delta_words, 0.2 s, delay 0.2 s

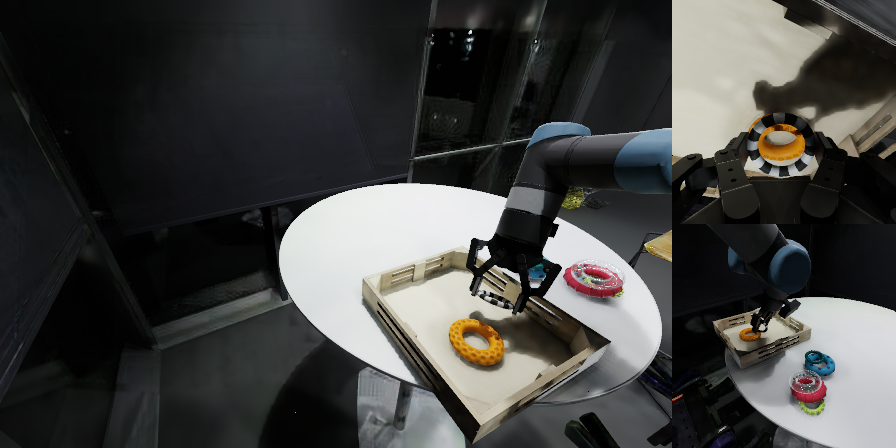R 279 355 356, -30 89 -35, 74 -1 -68, 57. Camera 430, -1 49 87, 100 2 0

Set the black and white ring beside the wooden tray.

R left 1 up 25 away 13 tipaway 0 close 40
